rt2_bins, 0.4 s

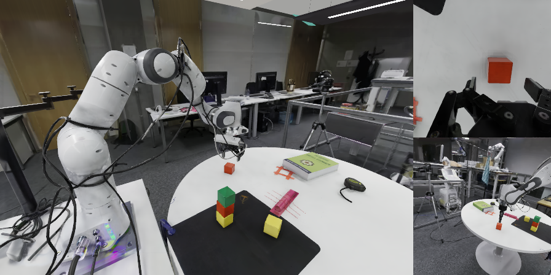R 639 120 84, -1 0 -100, -51 86 0, 86. Camera 113 -578 575, 43 82 -37, 88 -48 -3

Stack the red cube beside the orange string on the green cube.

0 128 128 127 128 128 128 0
